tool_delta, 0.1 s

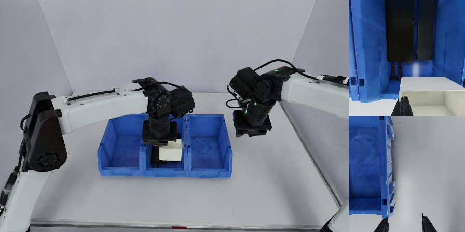R 229 500 486, 0 97 26, 100 0 -1, 39. L -44 531 474, -3 96 27, 100 4 -1, 2. Camera 675, 0 66 76, 100 0 0

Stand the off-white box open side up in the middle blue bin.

R500500500500500500501 L489505546497490499498
